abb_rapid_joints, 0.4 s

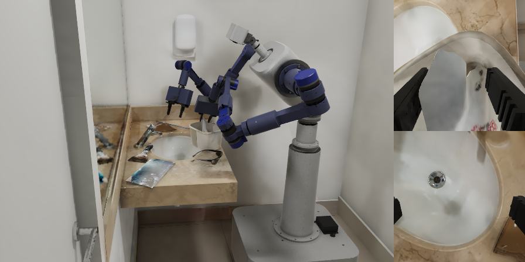R joints -18 65 85 -118 49 114 -17, 494 -290 144, 29 31 -91, 73 -68 1, 81. L joints -19 112 -10 -85 -46 81 -7, 333 -191 137, 19 -47 -86, -98 -1 -21, 40. Camera 581 1776 794, -10 -93 -34, -99 10 0
T_ROB_R: MoveAbsJ [-18.1,65.1,85.1,-118.0,48.7,114.2,-17.3], vmax, fine, tool0;
T_ROB_R: g_MoveTo 80.8;
T_ROB_L: MoveAbsJ [-19.1,112.0,-9.9,-85.2,-46.2,80.8,-7.4], vmax, fine, tool0;
T_ROB_L: g_MoveTo 39.8;

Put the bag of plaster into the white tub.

T_ROB_R: g_MoveTo 82.0;
T_ROB_L: MoveAbsJ [-20.6,111.5,-12.3,-88.5,-47.6,84.4,-8.5], vmax, fine, tool0;
T_ROB_L: g_MoveTo 39.5;
